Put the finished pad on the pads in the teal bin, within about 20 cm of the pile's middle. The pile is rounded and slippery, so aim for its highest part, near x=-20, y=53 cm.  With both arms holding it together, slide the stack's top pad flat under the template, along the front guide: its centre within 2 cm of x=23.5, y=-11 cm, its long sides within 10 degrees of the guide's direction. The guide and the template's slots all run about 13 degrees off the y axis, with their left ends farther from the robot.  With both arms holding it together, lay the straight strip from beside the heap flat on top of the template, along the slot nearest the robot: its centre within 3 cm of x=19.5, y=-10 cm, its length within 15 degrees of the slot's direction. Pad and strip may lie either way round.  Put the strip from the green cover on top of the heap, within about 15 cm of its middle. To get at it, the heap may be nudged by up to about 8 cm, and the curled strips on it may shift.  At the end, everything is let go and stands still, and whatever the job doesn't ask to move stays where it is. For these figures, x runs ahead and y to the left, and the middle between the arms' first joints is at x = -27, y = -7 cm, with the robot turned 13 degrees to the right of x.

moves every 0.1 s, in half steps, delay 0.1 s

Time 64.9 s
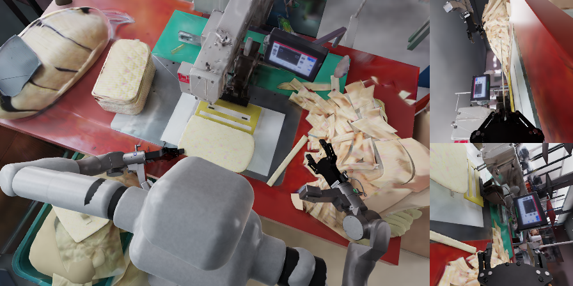C569 R579715330472524593530410532070e579705190 L471746338599499517500600500003e367686296

R453580534505500492500e530492517
R443580523507498489500e530490517
R434576512508496486500e530490517
R422572497510490486500e528488517
R412570481510486486500e527488516
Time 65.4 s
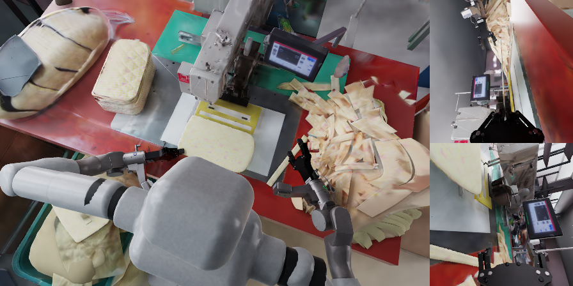C569 R565733335474518595518404524070e586703194 L471746338599499517500600500003e367686296

R408554470514484486500e525486516
R403544457517480487500e525486514
R403536446515478488500e523486515
R408528440515476490500e520488514
R415520438514476493500e518490513
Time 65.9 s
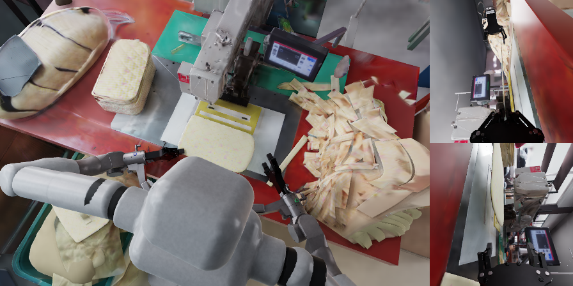C569 R540742324459507591503400509070e592699198 L471746338599499517500600500003e367686296

R428516439513480495500e514490510
R441508445512484498500e512492508
R456508457508486499500e508494505
R475506473504492499500e505496502
R492504490e503496501
